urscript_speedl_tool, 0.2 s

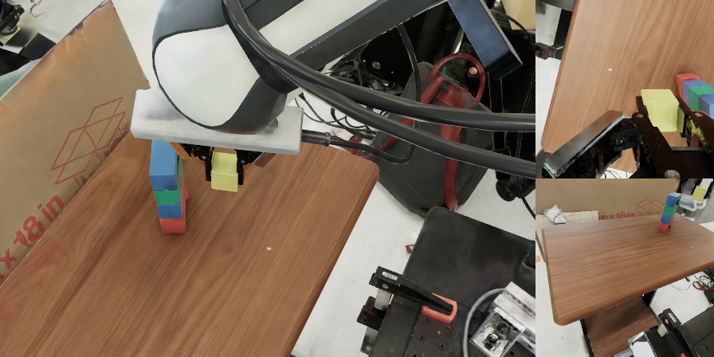R -45 561 433, -3 100 -2, -99 -3 11, 29. Camera 707, 0 80 60, 100 0 0

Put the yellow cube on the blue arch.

speedl(in_tool([-0.043, 0.112, -0.061, 0.01, 0.01, -0.23]), a=5)
rq_move(255)
